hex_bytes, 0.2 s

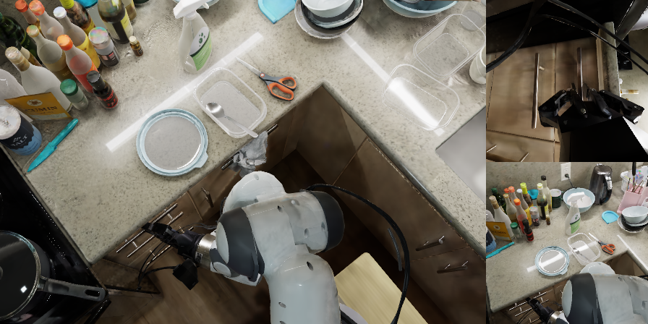R -261 1349 199, -91 22 36, -16 -97 19, 25. Camera 1258, 0 96 28, 100 0 0

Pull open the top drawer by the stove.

800800800800800800FFF
